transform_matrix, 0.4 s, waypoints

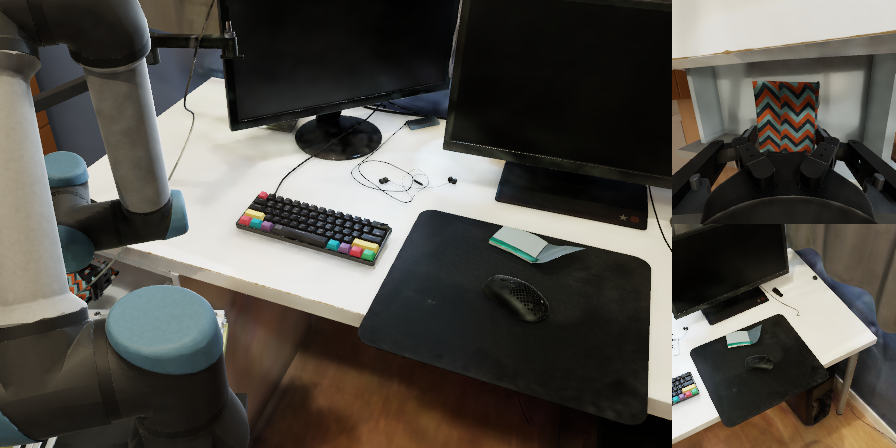R 415 292 -40, 13 18 -97, -41 -88 -22, 78. Camera -502 -176 785, 80 -2 -60, -2 -100 0
matrix: 0.902 -0.413 0.129 0.415 -0.431 -0.883 0.184 0.292 0.037 -0.222 -0.974 -0.040; gripper: 0.078

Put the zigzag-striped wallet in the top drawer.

matrix: 0.899 -0.434 0.060 0.414 -0.438 -0.892 0.108 0.291 0.007 -0.123 -0.992 -0.092; gripper: 0.063
